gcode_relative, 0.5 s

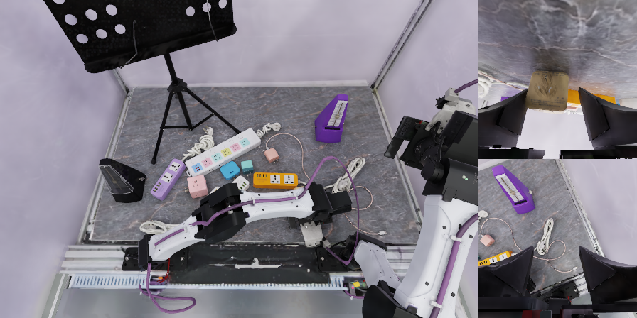R 220 -393 308, 75 -30 -59, -38 -93 0, 79. L 186 -174 31, 27 -7 -96, -17 98 -12, 81. Camera -108 15 850, 49 3 -87, 1 -100 -3

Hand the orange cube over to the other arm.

T1 G91 G1 X0.0 Y0.0 Z0.0 A0.0 B0.0 C0.0 S80.0
T2 G91 G1 X0.0 Y0.1 Z0.0 A0.0 B0.0 C0.0 S81.5
